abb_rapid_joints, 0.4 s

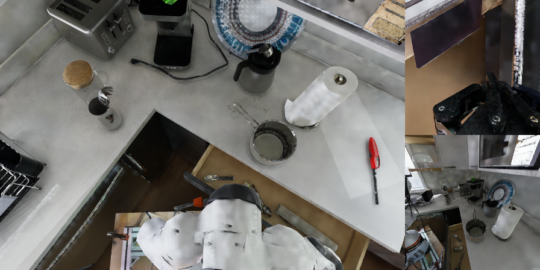R joints -42 18 -60 -145 49 133 -22, -53 -402 -81, 32 6 -94, 82 -52 24, 0. Camera 85 -85 1015, 34 0 -94, -1 -100 0
MoveAbsJ [-42.5,17.6,-59.5,-144.7,49.2,133.1,-22.4], vmax, fine, tool0;
g_MoveTo 0.0;

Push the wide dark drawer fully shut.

MoveAbsJ [-44.1,18.4,-58.4,-143.5,50.8,133.3,-24.2], vmax, fine, tool0;
g_MoveTo 0.3;
